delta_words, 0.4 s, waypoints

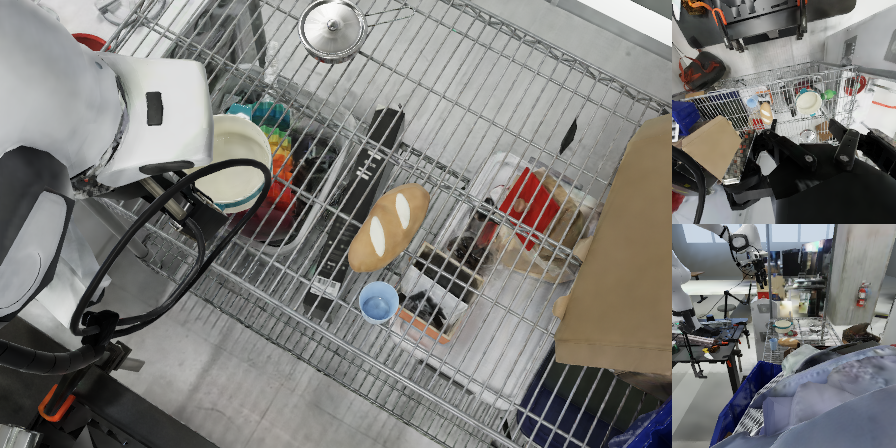R -143 606 216, 10 99 14, -76 -1 65, 88. Camera 953, 0 96 28, 100 0 0

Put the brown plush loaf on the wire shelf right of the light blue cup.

R right 123 down 125 away 30 tipnear 5 ccw 2 tipleft 3
